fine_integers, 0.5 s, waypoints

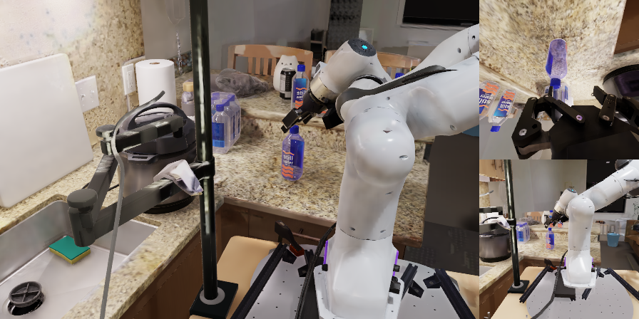R 447 214 353, 38 50 -78, -84 54 -6, 88. Camera -768 47 823, 87 24 -43, 27 -96 0
44684,21353,35253,-12200,21797,3484,8800

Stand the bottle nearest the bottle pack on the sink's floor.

48280,20811,36905,-8890,22051,3299,8800
